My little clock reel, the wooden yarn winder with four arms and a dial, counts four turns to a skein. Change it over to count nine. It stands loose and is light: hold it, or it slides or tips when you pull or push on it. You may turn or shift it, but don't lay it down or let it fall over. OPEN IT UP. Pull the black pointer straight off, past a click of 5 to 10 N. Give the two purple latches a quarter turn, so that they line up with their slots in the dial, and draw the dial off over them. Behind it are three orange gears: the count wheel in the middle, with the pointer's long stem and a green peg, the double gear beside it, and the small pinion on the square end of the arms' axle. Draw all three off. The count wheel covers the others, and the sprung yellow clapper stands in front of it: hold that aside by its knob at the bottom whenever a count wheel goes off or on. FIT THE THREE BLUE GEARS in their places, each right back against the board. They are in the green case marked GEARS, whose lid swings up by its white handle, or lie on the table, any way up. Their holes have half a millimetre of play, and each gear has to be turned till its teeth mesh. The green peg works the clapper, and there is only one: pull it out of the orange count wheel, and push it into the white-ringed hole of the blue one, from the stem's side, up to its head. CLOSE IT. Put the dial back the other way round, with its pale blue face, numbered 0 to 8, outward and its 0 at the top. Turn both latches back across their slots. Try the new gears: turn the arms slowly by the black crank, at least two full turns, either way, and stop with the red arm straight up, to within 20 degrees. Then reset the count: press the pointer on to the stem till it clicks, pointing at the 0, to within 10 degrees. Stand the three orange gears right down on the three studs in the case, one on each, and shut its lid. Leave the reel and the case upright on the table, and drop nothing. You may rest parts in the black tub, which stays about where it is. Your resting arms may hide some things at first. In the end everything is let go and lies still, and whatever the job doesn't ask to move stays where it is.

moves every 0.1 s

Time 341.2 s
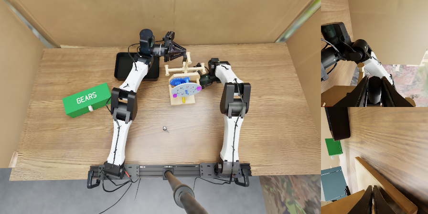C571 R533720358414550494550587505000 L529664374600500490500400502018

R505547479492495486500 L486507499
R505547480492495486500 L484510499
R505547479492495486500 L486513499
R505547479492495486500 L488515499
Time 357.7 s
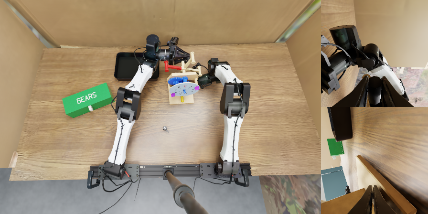C571 R532719359413549495548587506000 L536675375600501491501400503018

R508549478491495484500 L478460497
R508549478491495484500 L479459497
R508549478491495484500 L479459497
R508549478491495484500 L480458497
R508549478491495484500 L480458497
R508549478491495484500 L480458497
R508549478491495484500 L480458497
R508549478491495484500 L484457497
R508549478491495484500 L488456498
R508549478491495484500 L491454498
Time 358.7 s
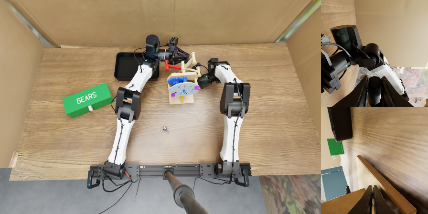C571 R532719359413549494548587506000 L535675375600501491502400503018

R508549478491495484500 L495452498
R508549478491495484500 L499451498
R508549478491495484500 L501453498
R508549478491496484500 L500460498
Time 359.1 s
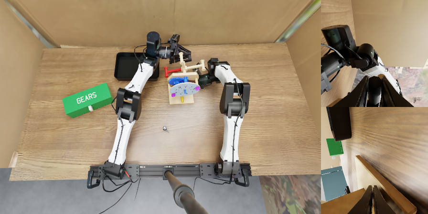C571 R532720359413549494549587506000 L536670375600501490501400503018

R508548479492496484500 L500467498
R508547478491496484500 L503470499
R508547477491496484500 L503470499
R508547477491496485500 L503471500
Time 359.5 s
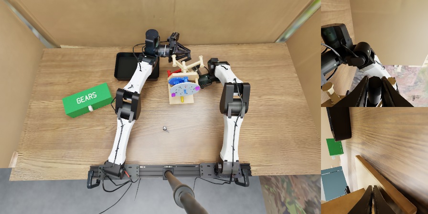C571 R532720359413549494549587506000 L535667375599501489501400502018

R508547477491496485500 L503473500
R508547477491496484500 L501472500
R508547477491496484500 L501473500
R508547477491496485500 L502473500
R508547477491496484500 L502473500
R508547477491496484500 L502473500
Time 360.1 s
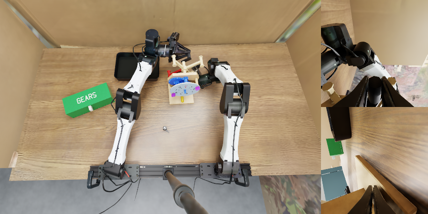C571 R532720359413549494549587506000 L535667375599501489501400503017

R508547477491496485500 L501473500
R508547477491496484500 L502474500
R508547477491495484500 L503476500
R508548477491495484500 L504479500
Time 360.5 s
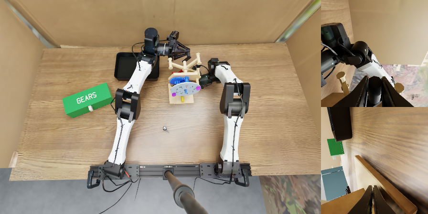C571 R533719359413548494548588505000 L535665375599500488501400503017

R508548478491495484500 L504482500
R507549478492495484500 L504484500
R507549478492495483500 L504486500
R507550477491495483500 L503488500
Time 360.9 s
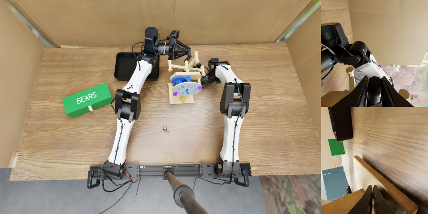C571 R533719359412548495548588505000 L535664375599500488501400503018

R507550477491495483500 L502489500
R507550477492495483500 L501489500
R507550477492495483500 L500489500
R507550477491495483500 L499490499
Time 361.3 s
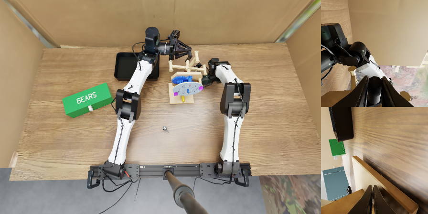C571 R533719359412547495547588505000 L536663375599500489501400504018

R507551477491495483500 L499491500
R507551477492494483500 L499492499
R506551477492494483500 L498492499
R507551477492495483500 L496494499
R506551477492495483500 L493497499
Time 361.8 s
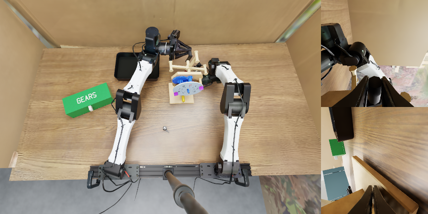C571 R533719359412547495547588505000 L536663375599500489501400504018

R506551477491494482500 L491500499
R506551477491494482500 L488503499
R507551477492494482500 L485506499
R507551478492494482500 L483508499
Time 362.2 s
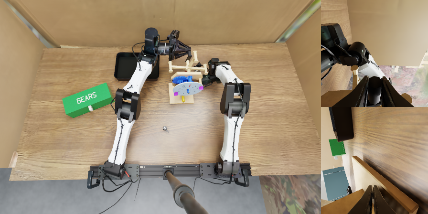C571 R533719359412547495547588505000 L535663375599499490500400504018

R507551478492494483500 L482509499
R507551478492495483500 L481510499
R507550478492495483500 L483510499
R507550478491495483500 L483510499
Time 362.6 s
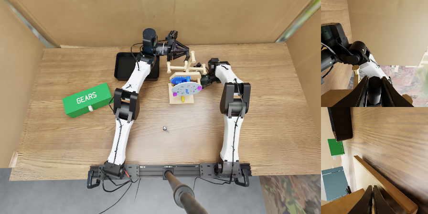C571 R533719359413548495548588505000 L533664375599499490500400504018

R507549477491495484500 L482511499
R507549478491495484500 L481511499
R507549478491495484500 L482511499
R507549478492495484500 L484511498
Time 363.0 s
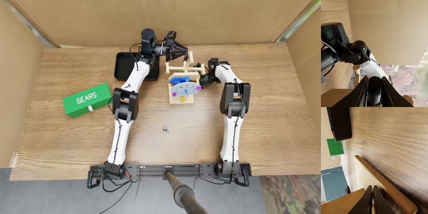C571 R533719359413549494549587505000 L532664375599499490500400504018

R507548479492495484500 L486510498
R507548478491495484500 L487510498
R507548478491495485500 L488510498
R507548479492495485500 L488510498
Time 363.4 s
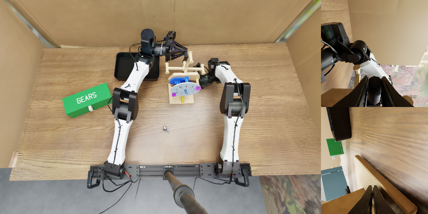C571 R533719359413549494549587505000 L531664375599499490500400504018

R507548479492495485500 L488510498
R507548479492495485500 L490509498
R507547479492495485500 L493509499
R507547479492495485500 L495509500
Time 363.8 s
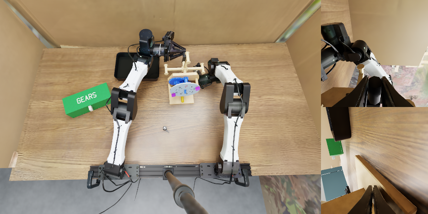C571 R533720358413549494549587505000 L529664375600499491500400504018

R507547479492495485500 L496508500
R507547479492495485500 L496508500
R507547479492495485500 L497508500
R507547479492495485500 L498508500
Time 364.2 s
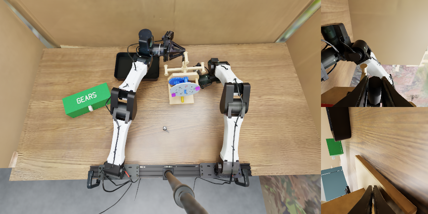C571 R533720358413549494549587505000 L529664375600499491500400502018

R507547479492495485500 L499508500
R507547479492495485500 L499508500
R507547479492495485500 L500508500
R507547479492495485500 L500507500
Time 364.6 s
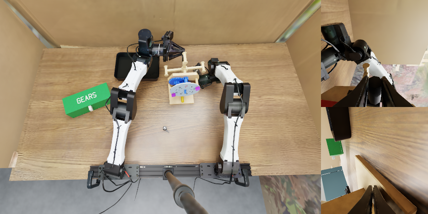C571 R533720358413549494549587505000 L528664375600499490500400502018

R507547479492495485500 L500507500
R507547479492495485500 L501507500
R507547479492495485500 L501507500
R507547479492495485500 L501507500
R507547479492495485500 L501507500
R507547479492495485500 L499510499
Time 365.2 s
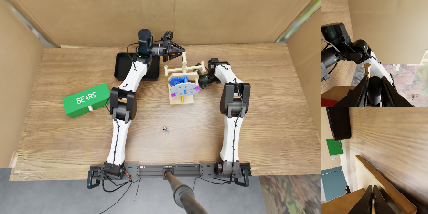C571 R533720358413549494549587505000 L528664375600499490500400501017

R507547479492495485500 L496512499
R507547479492495485500 L495515499
R507547479492495485500 L496517499
R507547479492495485500 L497519499
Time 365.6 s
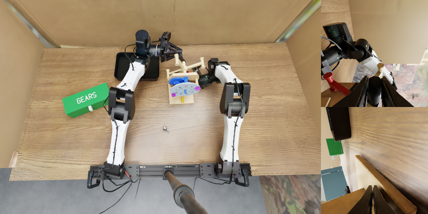C571 R533720358413549494549587505000 L525666375600499490499400501018

R507547479492495485500 L497520499
R507547479492495485500 L498521499
R507547479492495485500 L499522499
R507547479492495485500 L501522499
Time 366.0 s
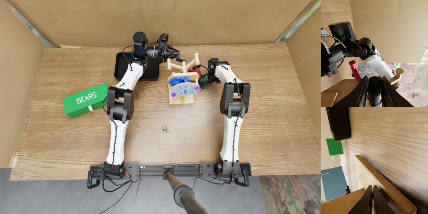C571 R533720358413549494549587505000 L522668375600499490499400501018

R507547479492495485500 L502521500
R507547479492495485500 L502520500
R507547479492495485500 L503520500
R507547479492495485500 L503521499
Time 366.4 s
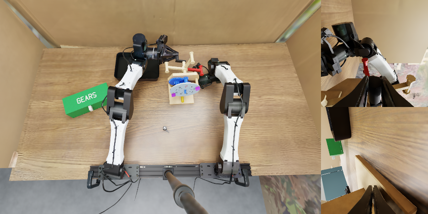C571 R533720358413549494549587505000 L521670375600499491499400501018

R507547479492495485500 L503521499
R507547479492495485500 L504521499
R507547479492495485500 L505521499497501501500
R507547479492495485500 L505521499497501501500
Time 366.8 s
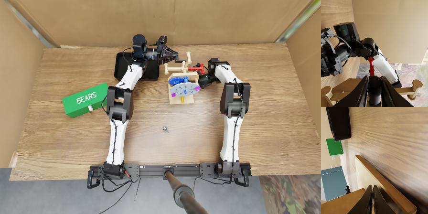C571 R533720358413549494549587505000 L521672375600499491500400500018

R507547479492495485500 L506522499
R507547479492495485500 L506520499497502501500
R507547479492495485500 L506520499497502501500
R507547479492495485500 L506519500
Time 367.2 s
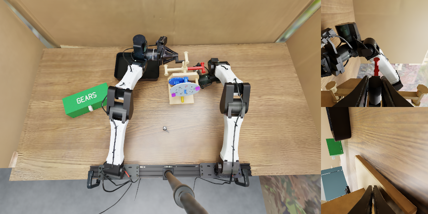C571 R533720358413549494549587505000 L521673375600500491500400500017

R507547479492495485500 L506518500497502500500
R507547479492495485500 L506517499
R507547479492495485500 L506518499497502500500
R507547479492495485500 L504519500497501501500
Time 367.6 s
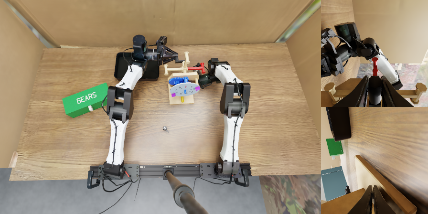C571 R533720358413549494549587505000 L521673375600499491499400500017

R507547479492495485500 L504518501497501501500
R507547479492495485500 L503514501
R507547479492495485500 L502509501
R507547479492495485500 L500503500
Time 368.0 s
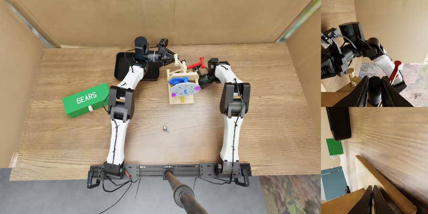C571 R533720358413549494549587505000 L522676375600500490500400500017

R507547479492495485500
R507547479492495485500
R507547479492495485500
R507547479492495485500
R507547479492495485500 L502505500
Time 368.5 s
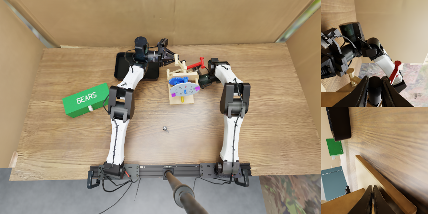C571 R533720358413549494549587505000 L522676375600500490500400501017

R507547479492495485500 L504508500
R507547479492495485500 L506511501
R507547479492495485500 L508512501
R507547479492495485500 L510511501
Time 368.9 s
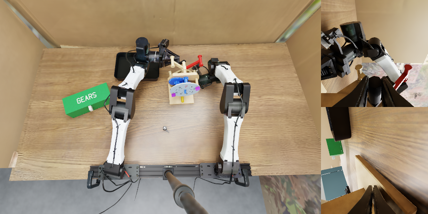C571 R533720358413549494549587505000 L524678375599500490500400501017

R507547479492495485500 L510510501
R507547479492495485500 L511508501
R507547479492495485500 L513507501
R507547479492495485500 L512506501
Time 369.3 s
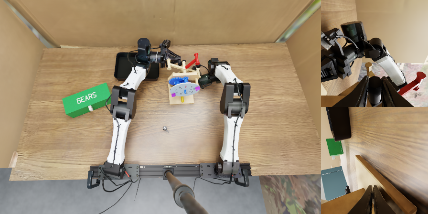C571 R533720358413549494549587505000 L525679375599500489500400501017

R507547479492495485500 L513504501
R507547479492495485500 L514502501
R507547479492495485500 L514502502
R507547479492495485500 L512501501
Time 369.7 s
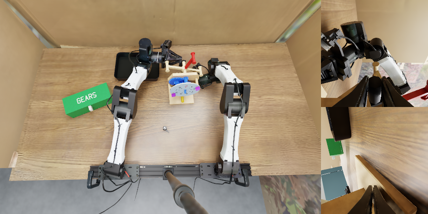C571 R533720358413549494549587505000 L527680375599500488500400501017

R507547479492495485500 L511500501
R507547479492495485500 L510500501
R507547479492495485500 L510500501
R507547479492495485500 L510500501
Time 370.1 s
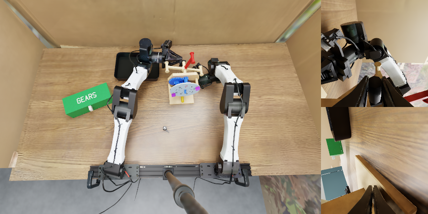C571 R533720358413549494549587505000 L527680375599500488500400501017

R507547479492495485500 L509500501
R507547479492495485500 L507500501
R507547479492495485500 L503499501
R507547479492495485500
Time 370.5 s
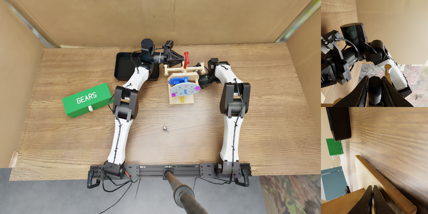C571 R533720358413549494549587505000 L529680375599500490500400502017

R507547479492495485500
R507547479492495485500
R507547479492495485500
R507547479492495485500 L500500501500500500500
R507547479492495485500 L500500500500500500531
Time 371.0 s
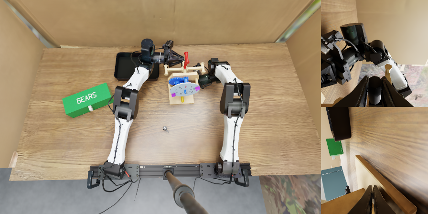C571 R533720358413549494549587505000 L530680375599500490500400502024

R507547479492495485500 L500499501500500500531
R507547479492495485500 L499499501502499500516
R507547479492495485500 L495499503503499499500
R507547479492495485500 L494498504504499499500
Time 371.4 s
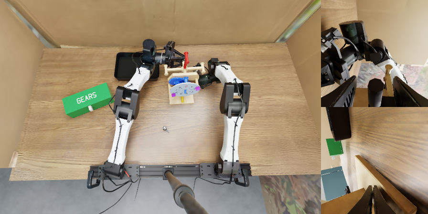C571 R533720358413549494549587505000 L531681374599500489501400504047

R507547479492495485500 L494499504
R507547479492495485500 L496500503
R507547479492495485500 L496499502
R507547479492495485500 L496498502
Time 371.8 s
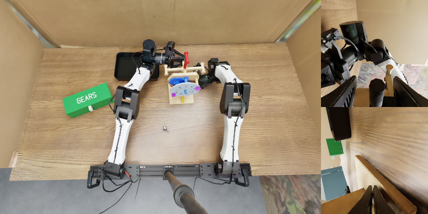C571 R533720358413549494549587505000 L531681374599500489500400503047

R507547479492495485500 L496498502
R507547479492495485500 L497498502
R507547479492495485500 L499498501
R507547479492495485500 L500498500
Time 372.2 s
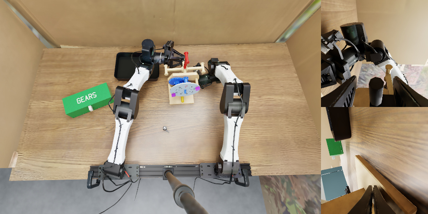C571 R533720358413549494549587505000 L530681375599500489500400502047

R507547479492495485500
R507547479492495485500
R507547479492495485500
R507547479492495485500
R507547479492495485500
R507547479492495485500
R505536484494497489500 L493500502
R504524490496498492500 L486500504
R502513494497499496500 L479500507
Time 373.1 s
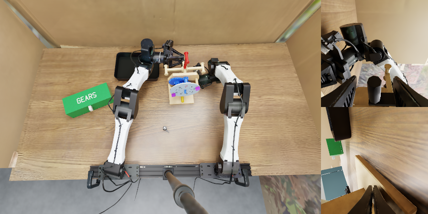C571 R533720358413549494549587505000 L529680375599500489500400501047

R500502499499500500500 L476500508
R501498498 L470506506498498501500
R502495498499499498500 L466510503497497502500
R506493498500499497500 L461515497497494503500
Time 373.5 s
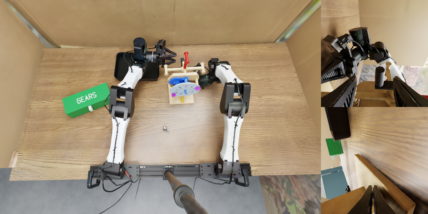C571 R534719358414550493550587503000 L518685379600501493501400506047

R509491500501499497500 L459511491501493503500
R510490499502499497500 L460497488506492502500
R511490497504499497500 L464484481514492504500
R513490493504498497500 L467483476516491506500
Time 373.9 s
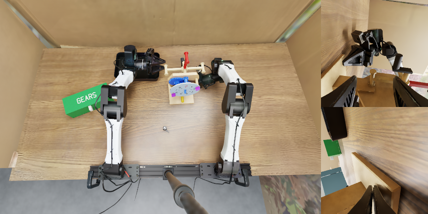C571 R538719358415552494552585500000 L504693375600505502505401511047

R513488490503498498500 L470486475519491508500
R512487481504498497500 L475491471523492511500
R512487473504497497500 L478496466524493515500
R507487478504497497500 L486493474522495512500
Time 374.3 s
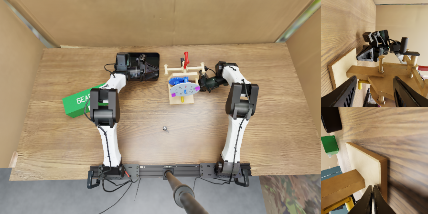C571 R543719352416554493554584498000 L496695365598515510515401500047

R503487476505497498500 L489491475525498514500
R499488469505497499500 L490494471523499516500
R494487464505497499500 L490496465524501519500
R491486466505498499500 L491496466526503520500
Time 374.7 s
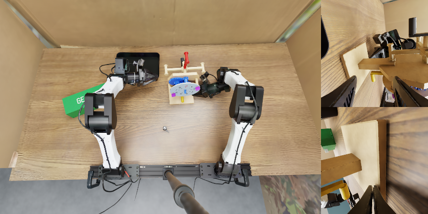C571 R543719342417555494555583500000 L494696356595528514530406484047

R486488473504498500500 L493496467526505520500
R483491478 L494498468524506520500
R484492485 L497498476518505515500
R484494488 L498498478516506514500
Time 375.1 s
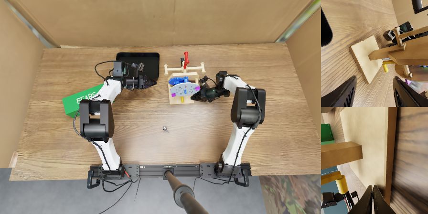C571 R542719337417556495556583502000 L492697350590539516543416466047

R487495493 L500499476513507514500
R488495494 L502499474512508513500
R489495494 L503495479511506510500
R489497493 L503495481509506508500
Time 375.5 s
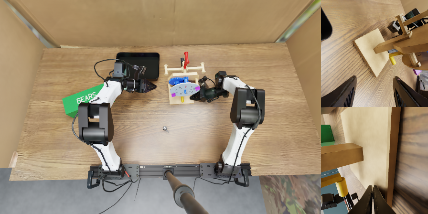C571 R540720337417556496556583502000 L491698346586548516550426455047

R490498492 L503496480507506508500
R490500492 L503496479506506508500
R490501492 L504496479507506508500
R490502491 L503495479507506507500
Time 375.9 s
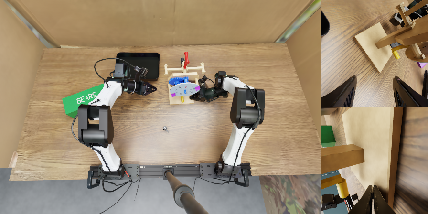C571 R540720338416555497555584503000 L491699343583554514553433448047

R490503491499497499500 L503495480505505506500
R491502490499497499500 L503495483503504504500
R491503490499497498500 L503495485502503503500
R491502490499497498500 L503494486501502502500
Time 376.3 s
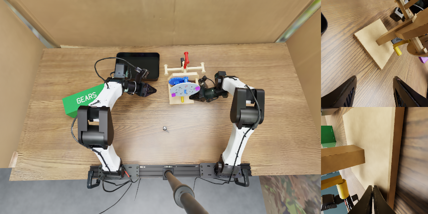C571 R540720338416554497554584503000 L490699342581557514554437444047

R491502490498497498500 L504494486
R491502490498497498500 L504493486
R491503490499497498500 L504493486
R493502491499497498500 L503493491
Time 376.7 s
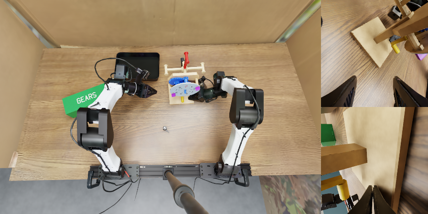C571 R538720337416554496554584504000 L491698339581557513554437443047

R497502493 L501496495
R500502496 L500500497
R501502497 L500502498
R501502498
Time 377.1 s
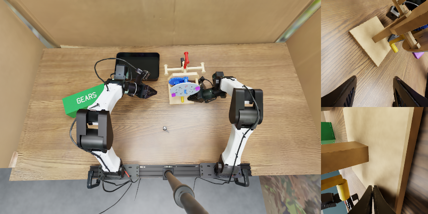C571 R537720336417555495555584504000 L491698338581557513554437443047

R501502498
R501502498
R501502498
R502504498499500498500 L501502492504504505500
R503506497 L501504484508509511500
R505513495498499495500 L501504480511513514500
